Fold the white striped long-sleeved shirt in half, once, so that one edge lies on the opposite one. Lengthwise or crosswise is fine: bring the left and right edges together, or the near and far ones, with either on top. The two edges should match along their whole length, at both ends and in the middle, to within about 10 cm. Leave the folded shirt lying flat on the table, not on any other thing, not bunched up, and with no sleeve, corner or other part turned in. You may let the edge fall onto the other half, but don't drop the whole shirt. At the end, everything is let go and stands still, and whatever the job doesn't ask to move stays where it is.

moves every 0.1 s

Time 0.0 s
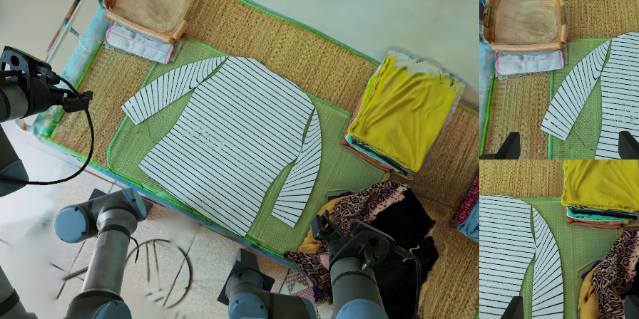C584 R559681233523587543589498455088 L398680315522587544590500456088

R503497498 L498506502500502500500
R505495496 L496512504500503499500
R512488491 L492529508500509498500
R517483487 L488540512501514497500
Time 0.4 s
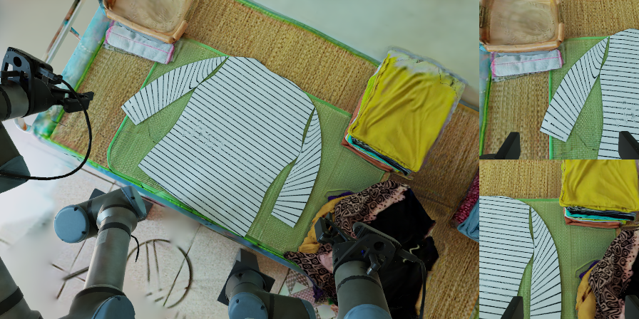C584 R561679232523587543589499455088 L397684316524587543588499453088

R524475482 L485555515501523496488
R527473481 L483560517501529494488
R529471479 L485562515501534493479
R528472479 L486557514501534493490
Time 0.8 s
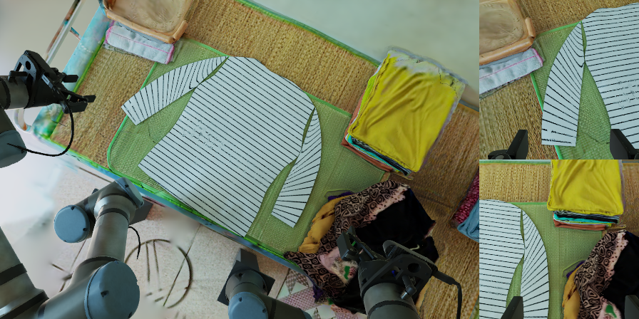C584 R570670225523587543589499455088 L391704322542585533567495426076

R528472479 L489552511501534493482
R528472480 L490549510501535493490
R529472479 L492545508501535492484
R528472479 L492543508501535493492
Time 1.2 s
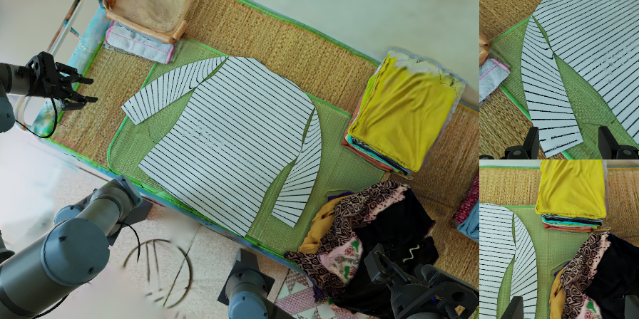C584 R580660217523587543589499455088 L387722325560580511529492405057

R528472479 L493541506501535493489
R527473480 L494541505501535493495
R523477483 L495540504501535493500
R519481485 L495540504501535493500
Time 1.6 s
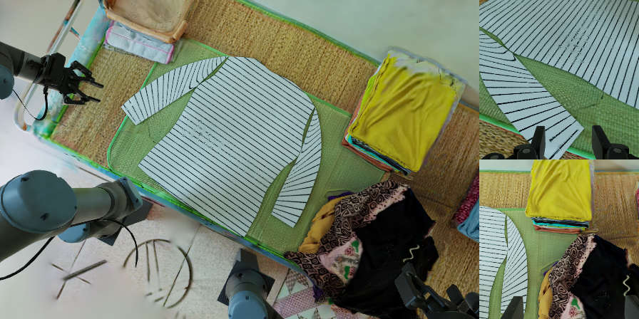C584 R590650210523587543589499455088 L385739328565573481480492402046

R513487490 L496540503501535493500
R509490493 L497541503501535493500
R504496497 L499541501501533494500
R502498499 L500541501501531494500
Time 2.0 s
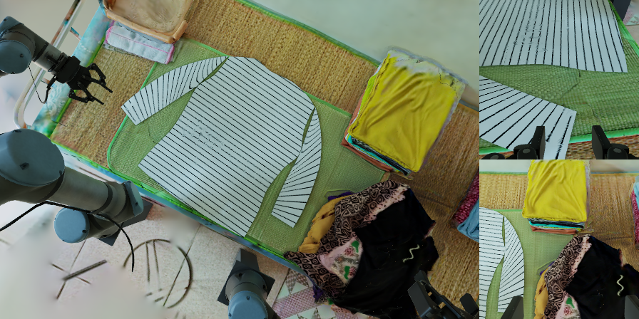C584 R593647208523587543589498455088 L384752328559569458444496417046

L502537499501522495500
L503535499500516496500
L503525499500507499500
L503519499500503500500
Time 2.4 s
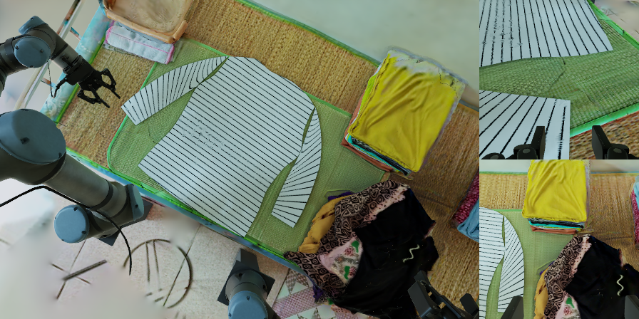C584 R593647207523587543589499455088 L385765328551567446427500432046

L501508500
L501504499
hold
hold
L502504497
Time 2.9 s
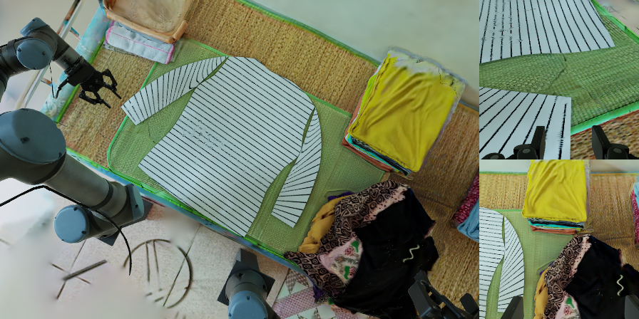C584 R593647208523587543589499455088 L385766328551567446427500432046

L504508495
L506516492
L508521491500501500500
L508523491
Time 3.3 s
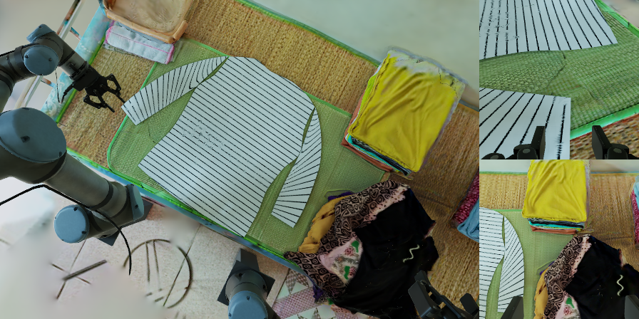C584 R593647208523587543589499455088 L387772325550567446427500432046

L507522493
L504518495
L503516496
L502510498
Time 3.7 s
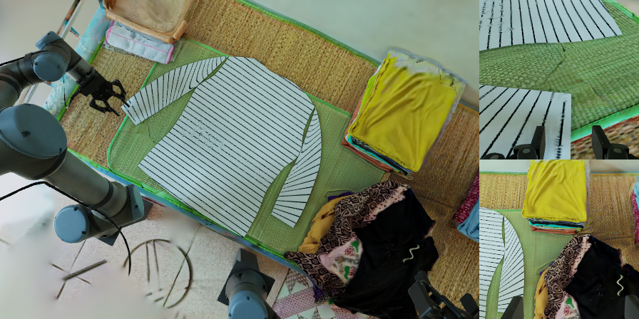C584 R593647208523587543589499455088 L388778323550567446427500432046

L501508499
L501503500500501500460
L500502500500501500460
L500500500500501500460
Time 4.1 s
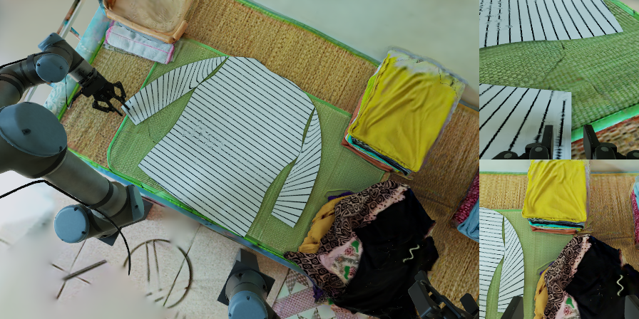C584 R593647208523587543589499455088 L389780323550567445426500433024

L500500501500500500470
L500500501500500500485
L500500501500500500492
L500500501500500500492
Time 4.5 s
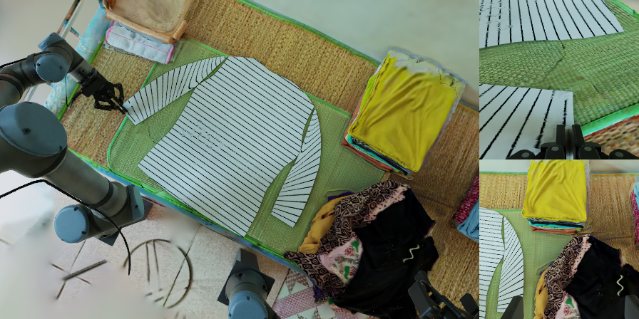C584 R593647208523587543589499455088 L389780323550567445426500433009

L500500500500500500492
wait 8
L500496500501500501492
L500493500502500503492
L500481500505500508492
L500473499507500512492
L498457499511499517492
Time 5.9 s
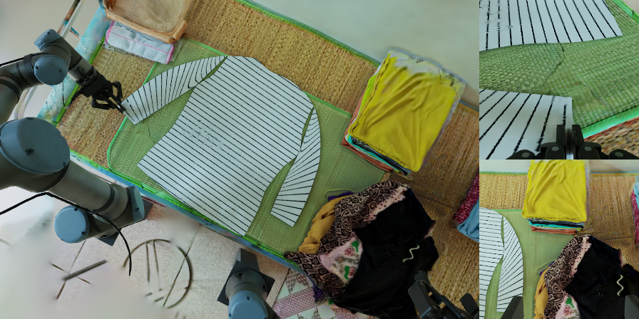C584 R593647208523587543589499455088 L389772323543575450426497432009

L496448498514499521492
L494435497516498525492
L493430495517498527492
L493427493517498528492
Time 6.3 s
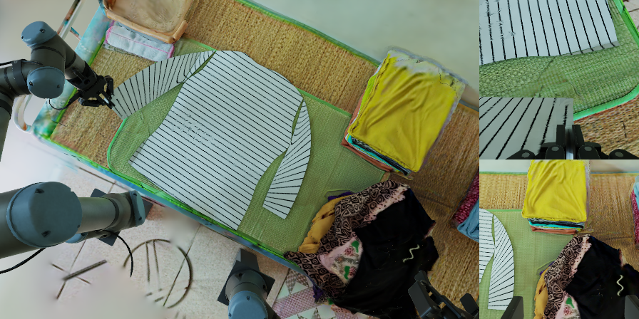C584 R593647208523587543589499455088 L386750322517593467430488429009

L494427492517498528492
L498428490517497528492
L501428489517497528492
L511432485517497528492
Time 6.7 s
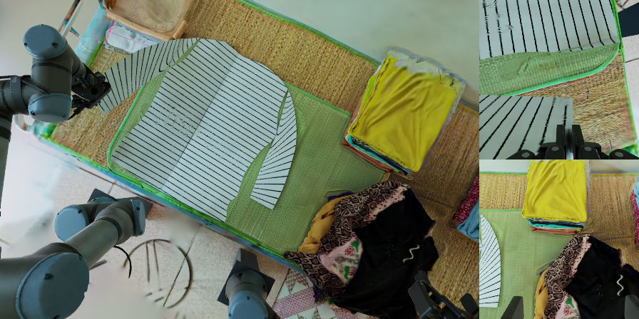C584 R593647208523587543589499455088 L386724318484598488439480424009

L517435483516497528492
L531441478516497528492
L539445475515498528492
L552456471514499526492
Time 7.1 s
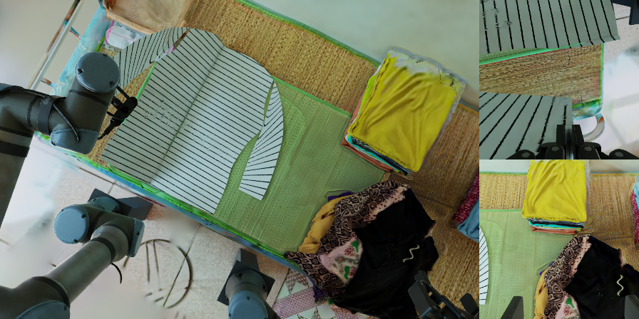C584 R593647208523587543589499455088 L397704309451587505449476418009

L557464470512499524492
L563474468511500521492
L565478468511500520492
L566486467510500519492
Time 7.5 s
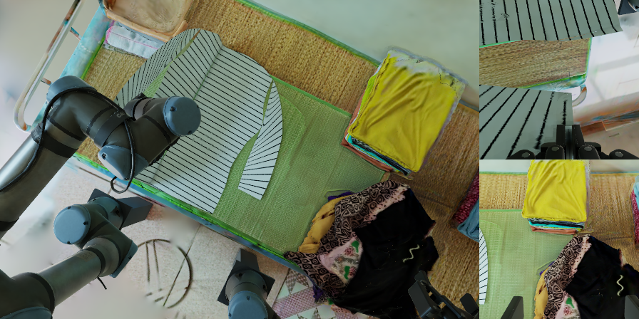C584 R593647208523587543589499455088 L419694298430569516456475414009

L567490467510500518492
L567497466509500517492
L568501466509501517492
L567509466509500517492
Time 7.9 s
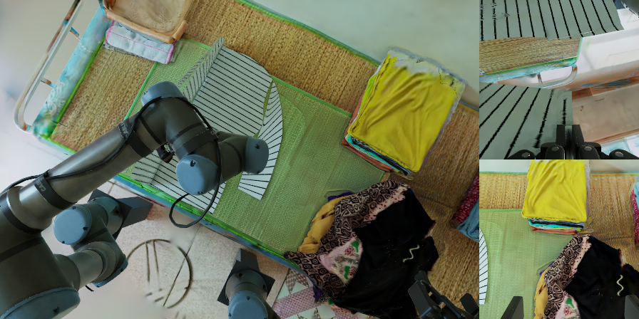C584 R593647208523587543589499455088 L443693285417550523461476411009

L567513466508500516492
L565520466508500515492
L564524467507500514492
L561532468507500514492
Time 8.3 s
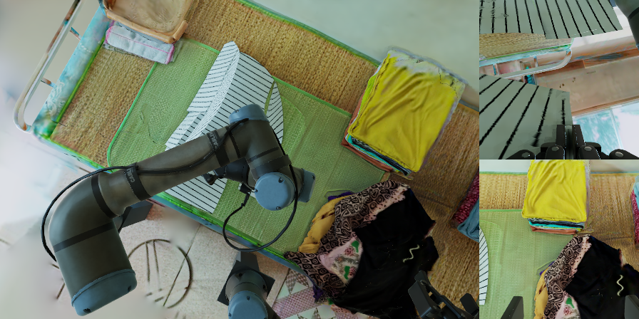C584 R593647208523587543589499455088 L464699274410533527465478409009

L560536469507500513492
L556543471506500512492
L554546472506500511492
L548552475505500510492
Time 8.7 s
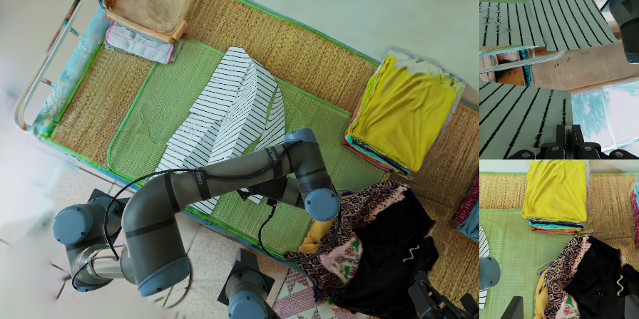C584 R593647208523587543589499455088 L484713264406517528469480407009

L545555477505500509492
L535554482504500507492
L529551485503500506492
L519542490502500504492
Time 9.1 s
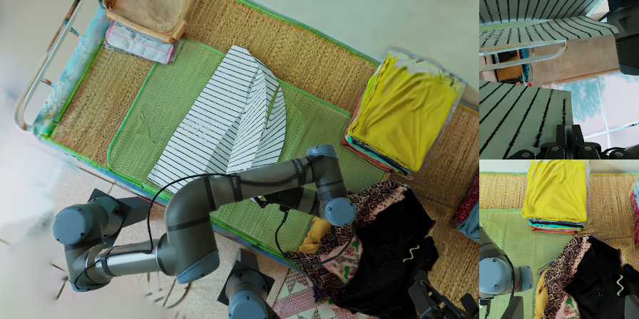C584 R593647208523587543589499455088 L498732257405507529470482406009

L515536492501500503492
L508524495
L505517497
L502507499
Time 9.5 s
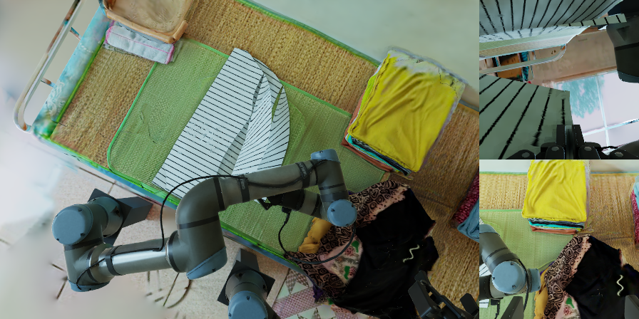C584 R593647208523587543589499455088 L502742255404504529471482406009

L501504500
hold
hold
hold
hold
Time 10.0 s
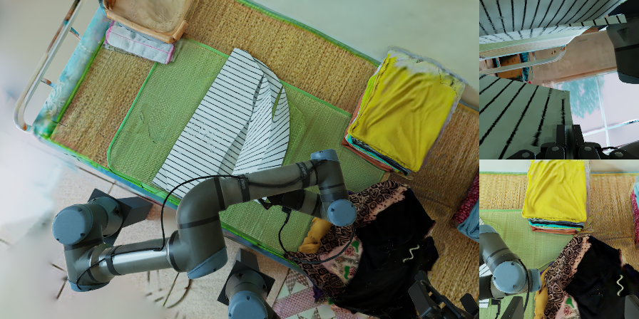C584 R593647208523587543589499455088 L502743255404504529471482406009

L501499499500500500537
L501499499500500500537
L501498499500500500537
L501499499500500500526
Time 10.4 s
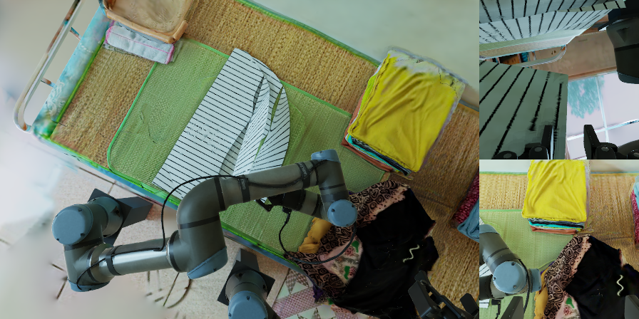C584 R593647208523587543589499455088 L502742254404504529471482406032

L505495495499500498514
L509491492498500496500
L513478484494500489500
L515468478490500482500
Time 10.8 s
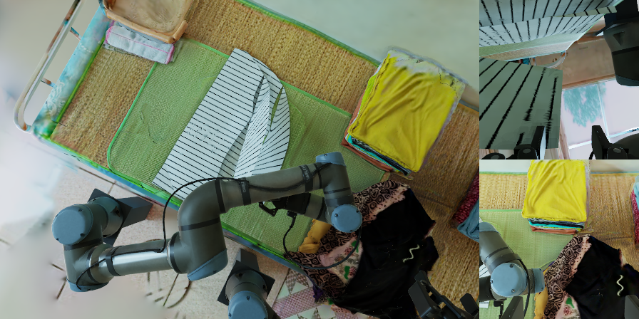C584 R593647208523587543589499455088 L506738251405513529469481407046

L510460474487500476500
L504457475487500474500
L492458473487500474514
L486459471487500474514
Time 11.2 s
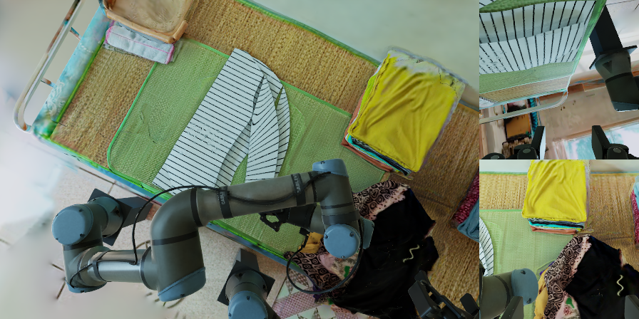C584 R593647208523587543589499455088 L506723241415546524463477410052

L476462467487500476540
L471463464488500477529
L466469462490501481528
L464473461492501483516
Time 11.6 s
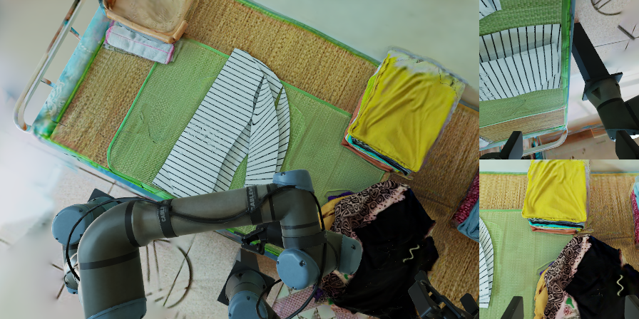C584 R593647208523587543589499455088 L497712230429569516457475413084

L468481467494500489500
L471486471496500492500
L481492481498500496500
L486495486499501497500
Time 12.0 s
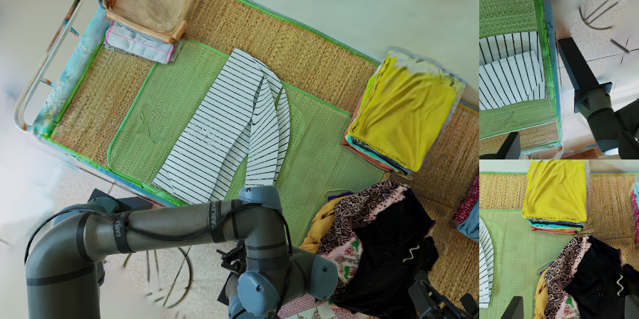C584 R593647208523587543589499455088 L486707219437577512453475415088

L495497495
L498499498
L500499500
hold
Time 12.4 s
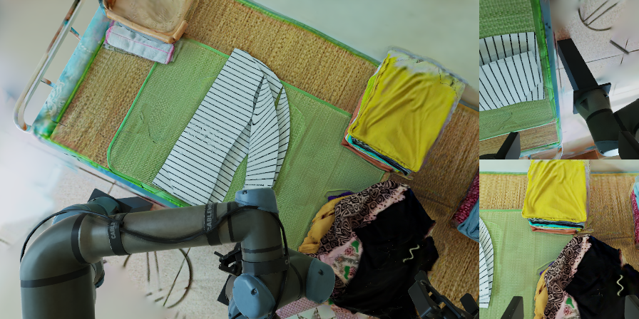C584 R593647208523587543589499455088 L486706218438578512453475415088

hold
hold
hold
hold
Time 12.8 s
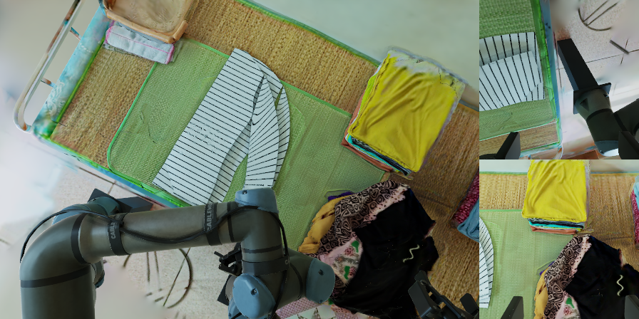C584 R593647208523587543589499455088 L486706218438578512453475415088

hold
hold
hold
hold
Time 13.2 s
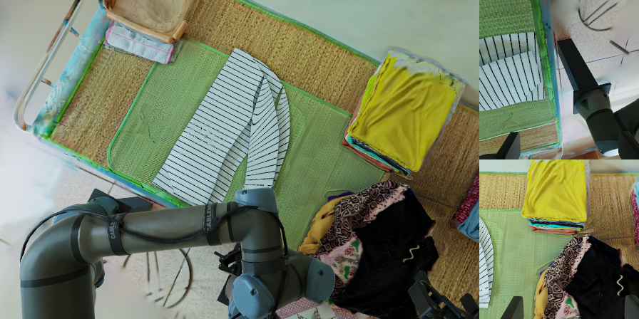C584 R593647208523587543589499455088 L486706218438578512453475415088

hold
hold
hold
hold
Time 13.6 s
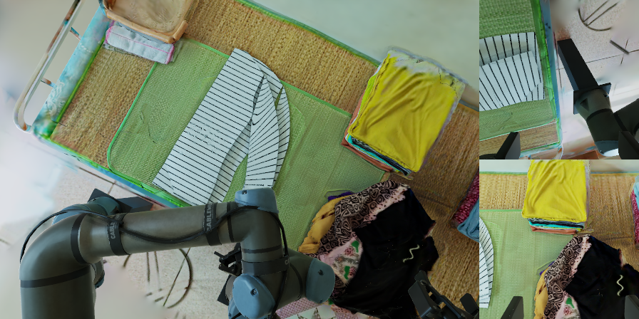C584 R593647208523587543589499455088 L486706218438578512453475415088

done
